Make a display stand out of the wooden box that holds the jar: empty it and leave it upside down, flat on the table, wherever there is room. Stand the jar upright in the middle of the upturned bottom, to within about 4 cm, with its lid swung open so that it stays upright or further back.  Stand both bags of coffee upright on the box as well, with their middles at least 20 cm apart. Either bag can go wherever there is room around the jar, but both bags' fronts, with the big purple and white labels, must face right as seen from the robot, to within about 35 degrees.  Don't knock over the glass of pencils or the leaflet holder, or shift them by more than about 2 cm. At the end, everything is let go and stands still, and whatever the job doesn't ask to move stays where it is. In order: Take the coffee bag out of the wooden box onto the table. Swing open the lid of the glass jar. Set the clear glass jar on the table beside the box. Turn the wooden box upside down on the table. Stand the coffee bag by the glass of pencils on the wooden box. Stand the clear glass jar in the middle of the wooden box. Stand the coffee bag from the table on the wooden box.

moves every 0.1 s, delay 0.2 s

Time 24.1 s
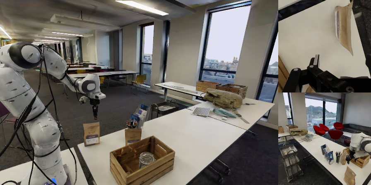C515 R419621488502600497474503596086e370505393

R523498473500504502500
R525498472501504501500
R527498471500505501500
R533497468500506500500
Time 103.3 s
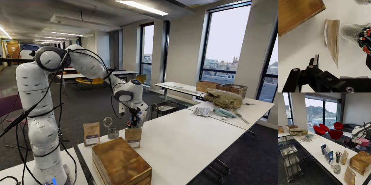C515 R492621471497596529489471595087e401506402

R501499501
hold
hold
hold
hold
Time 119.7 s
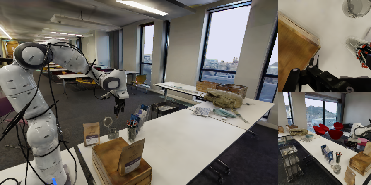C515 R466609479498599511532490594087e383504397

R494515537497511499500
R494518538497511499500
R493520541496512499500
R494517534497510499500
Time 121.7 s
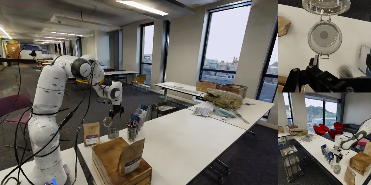C515 R453639522498600502567500574087e412515426

R501512507499502497500
R501513507499502497500
R500513507499502497500
R500513507499502498500
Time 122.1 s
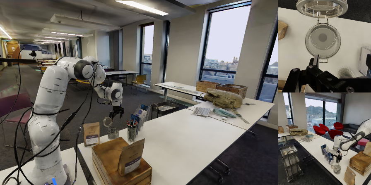C515 R453642524498600501569501573087e414517428

R500512506
R501510505
R502507504499501497500
R502505503500501497500
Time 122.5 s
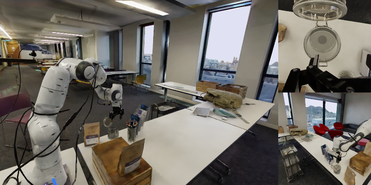C515 R453645525497600501570501572087e415518430

R501504502500500497500
R501504501
R501504501
R500504501
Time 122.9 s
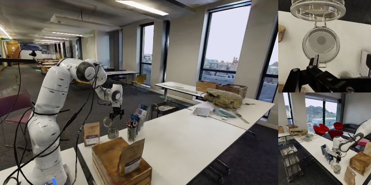C515 R453645526498600501570501572087e415519431

R499503500
hold
hold
hold
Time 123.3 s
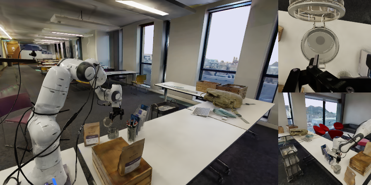C515 R453646526500600501570500572087e415519431

hold
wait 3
R499512499500500500460
R499525500500500500460
R499524500500500500460
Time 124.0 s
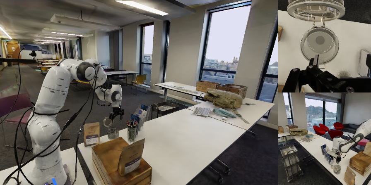C515 R453646526500600501570500572086e415520432

R499528501499500500465
R499527502499501500475
R500525503500501500485
R500522504500500500495
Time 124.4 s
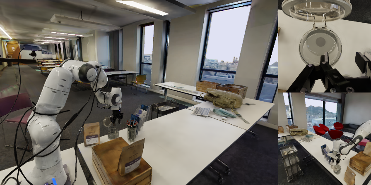C515 R453653525500600500570500572049e417522434

R501516503
R501513503
R502511504
R502510504
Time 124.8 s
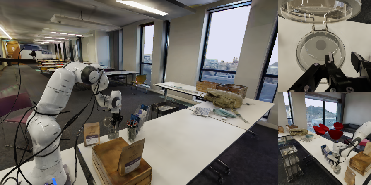C515 R452660525500600500570500572039e418524436

R502510504
R502511504
R502511504
R502508504
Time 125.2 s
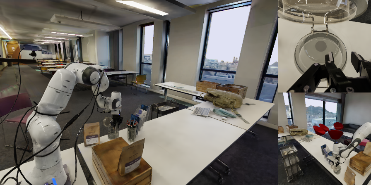C515 R452663525500600500570500572039e419525438

R502505505
R502503505
R502501505
R502501505
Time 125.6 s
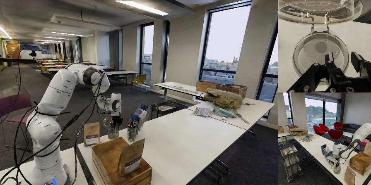C515 R452665525500600500570500572039e420526438

R502501505
R502501504
R502501503
R501501502
hold
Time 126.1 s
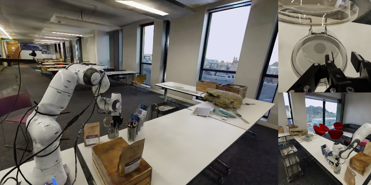C515 R453665526500600500570499572039e420527439

hold
hold
R500499498
R500499498
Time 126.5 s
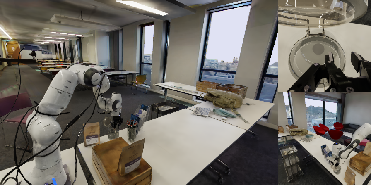C515 R453665527500600501570499572039e420527439

R500499498
R500499498
R499499498
R499499498
R500499498
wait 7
R500499500500500500461
R500499499500500500461
R500499499500500500463
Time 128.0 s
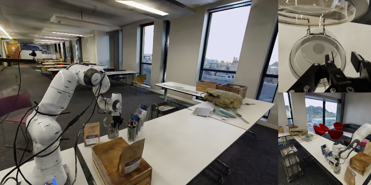C515 R453665526500600500570500571038e420527439

R499499499500500500473
R499499500500500500483
R499500500500500500489
R499500500500500500489
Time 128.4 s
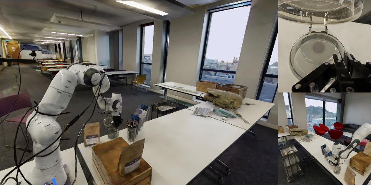C515 R453665526500600500570500571011e420527439

R499500500500500500489
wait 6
R499489500
R499479500
R500460500
R500442501
R500424501
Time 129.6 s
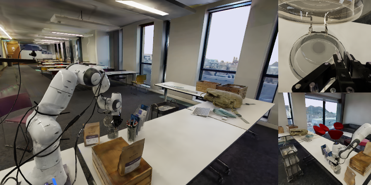C515 R453664526501600499570500572011e419526439

R499414501
R499409500
R499410499502499502490
R502419486502493502490
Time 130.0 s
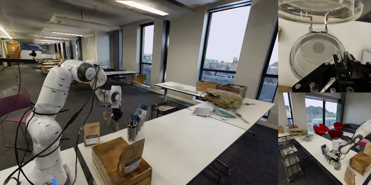C515 R453649526502600498571500571011e414520434

R505428472502487502490
R507452460502482502490
R507472451502480502490
R505487451501481502490
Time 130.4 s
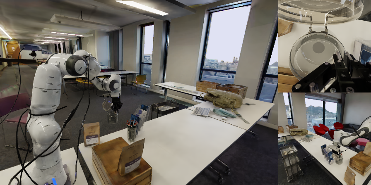C515 R453623522502600499566500575011e405512423

R504494450501481502490
R504495451502480501490
R505494455503481501490
R507492454504481500490
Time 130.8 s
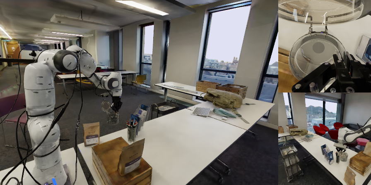C515 R455619508500600497551502586011e399507414

R508492455504480499490
R509492457505481499490
R509492457505480499490
R509492456505480499490
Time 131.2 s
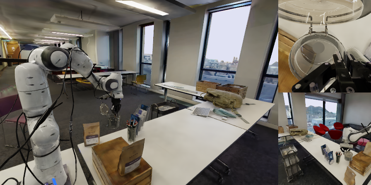C515 R456619494498600496534504594011e393505407

R509492459505481498490
R510492458505480498490
R510493457505480498490
R510493459505481498490
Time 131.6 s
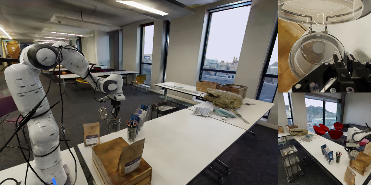C515 R458619480498600496516504599011e387504400

R510493458505481498490
R511492457505480498490
R511492459504480497490
R512492458504480497490
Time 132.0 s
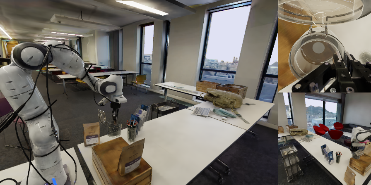C515 R459619466497600497498503600011e382504393

R512492456503479497490
R513492456503480496490
R513492454502480496490
R513491453502479496490
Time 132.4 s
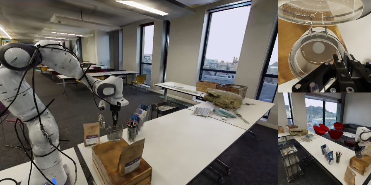C515 R461619453496600499479500598011e377504387

R513491455502480496490
R513494454502480497490
R512497453501480497490
R512499454501480497490
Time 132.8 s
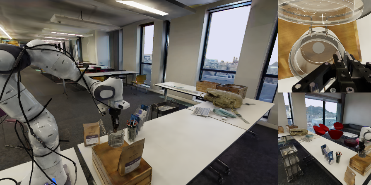C515 R463619440497600500461499592011e372506381

R510497467500486497490
R510503480501490496490
R510508490500494496490
R511512494500495496490
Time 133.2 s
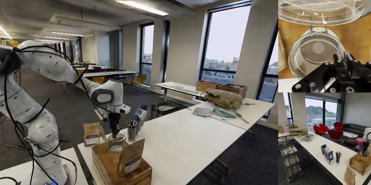C515 R464621428496600500447498585011e369507378

R513513495500496495490
R515511495501496495490
R516509496501497495490
R517507497501498496490
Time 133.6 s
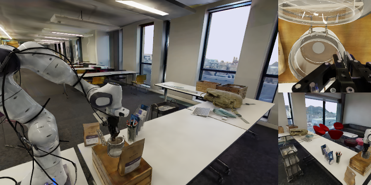C515 R462625426496600500445498583011e370507377

R517506497500498496490
R517503498500498496490
R517503498500498496490
R517504498500498495490
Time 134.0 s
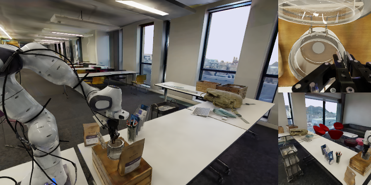C515 R462629426496600500444498583011e371506378

R517503498501498495490
R517501498501498495490
R516499498500498496490
R515499497500498496490
